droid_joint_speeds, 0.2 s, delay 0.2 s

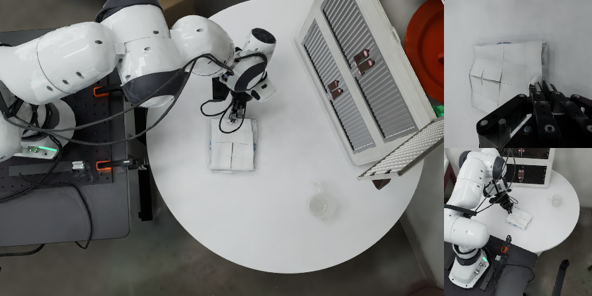R joints 8 68 1 -95 -38 134 50, 500 15 36, -26 -48 -84, 6 86 -51, 9. Camera 434 -242 1454, 1 12 -99, 99 -10 0

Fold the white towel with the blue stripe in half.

[-0.84, -0.23, 0.39, -0.32, 0.31, 0.32, -0.82, 0.99]
